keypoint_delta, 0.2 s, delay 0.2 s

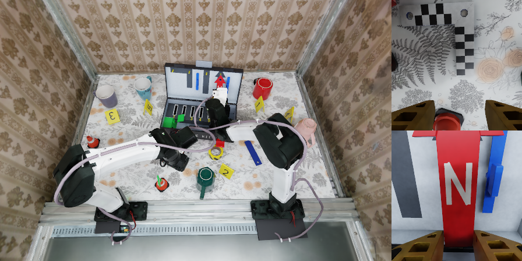R 97 772 618, 10 29 95, 99 -1 -10, 23. L -85 811 330, 5 98 18, 89 4 -45, 41. Camera 901, -1 86 51, 100 1 0

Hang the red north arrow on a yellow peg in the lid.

R496506517510488502489490504 L502503492500498497506502490
